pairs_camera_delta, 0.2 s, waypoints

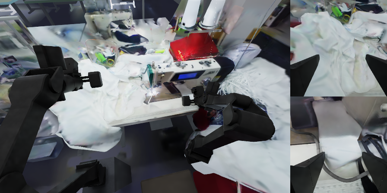R 319 18 733, -6 -6 100, 99 -9 5, 69. L -275 -70 483, -13 -21 97, 99 -14 10, 86. Camera 624, 0 -59 -81

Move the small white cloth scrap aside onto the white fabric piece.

R: position x=-1 y=+0 z=+3 grip=-4
